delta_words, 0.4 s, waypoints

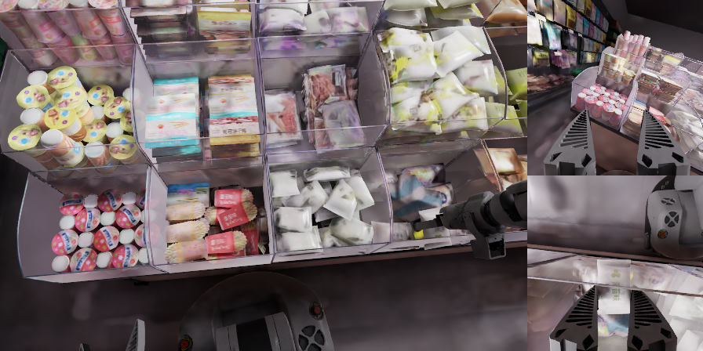R 501 847 228, 1 99 16, -98 4 -20, 75. L -283 717 -47, -23 36 90, 89 -30 35, 119. Base. Camera 948, 3 92 40, 100 -3 0

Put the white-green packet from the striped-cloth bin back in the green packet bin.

R left 17 up 126 away 14 cw 1 tipleft 1 close 5 L right 0 B500500500
